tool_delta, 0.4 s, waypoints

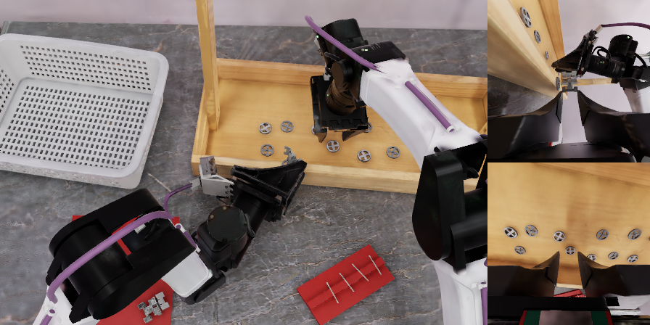R 162 800 492, -2 95 31, 100 0 7, 39. L 85 764 393, 47 2 88, 1 -100 2, 31. Camera 841, 0 88 47, 100 0 0

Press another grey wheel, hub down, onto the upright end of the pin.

R497501502499499500501 L500500500500500500469
